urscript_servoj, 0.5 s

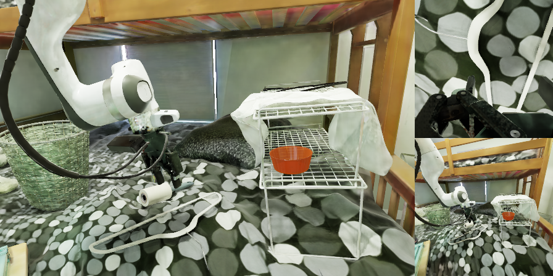R joints -17 9 34 -143 -38 154 36, 474 143 160, 19 -14 -97, -23 96 -18, 77. Camera 221 -488 492, 50 82 -29, 84 -54 -5
servoj([-0.2919, 0.1496, 0.5921, -2.4921, -0.6702, 2.6921, 0.6311])
rq_move(33)

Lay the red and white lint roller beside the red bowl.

servoj([-0.0735, 0.2375, 0.5145, -2.4546, -1.1137, 2.7514, 1.1537])
rq_move(17)
